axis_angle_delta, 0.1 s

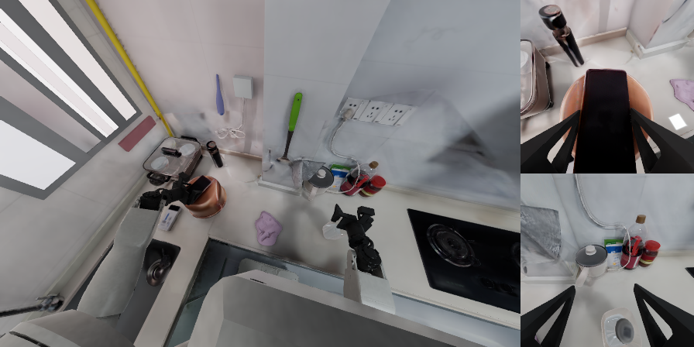R 447 -240 487, 93 1 -36, -1 -100 -3, 89. L 391 488 427, 69 -23 -69, -33 -94 -1, 77. Base. Head 14 57. Camera 143 75 1102, 53 14 -84, 25 -97 0

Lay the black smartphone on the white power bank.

right position: 0.0 0.0 0.0
left position: -2.0 0.8 1.9; rotation: 0.97 -0.23 0.06 0.7; gripper: 3.7
base: 0.0 0.0 0.0
head: -0.1 0.0
